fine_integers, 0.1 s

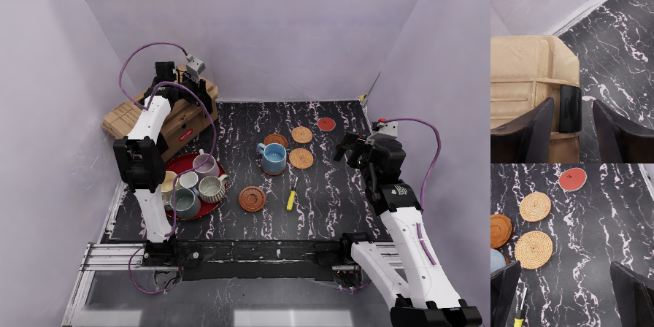R 285 -313 242, 92 -14 -36, -20 -97 -15, 91. L 575 204 223, 68 -58 -45, -65 -76 -1, 38. Camera -125 23 852, 51 2 -86, 0 -100 -3
28507,-31293,24243,-25572,3946,-17727,9110,57541,20450,22258,22541,-8391,14011,3803

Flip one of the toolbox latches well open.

28515,-31294,24272,-25564,3944,-17741,9109,56168,18068,21349,22677,-8177,13805,3800
